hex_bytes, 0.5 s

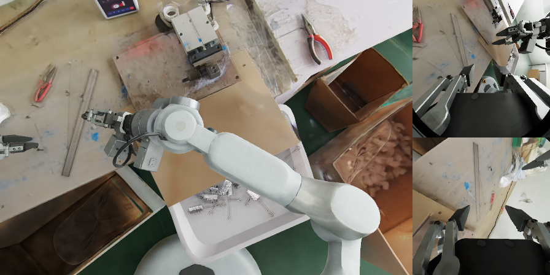R -274 801 146, -75 63 18, -62 -77 14, 79. L -416 757 88, 71 68 18, 69 -62 -38, 45. Camera 918, 0 99 13, 100 0 0

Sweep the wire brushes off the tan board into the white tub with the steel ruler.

done
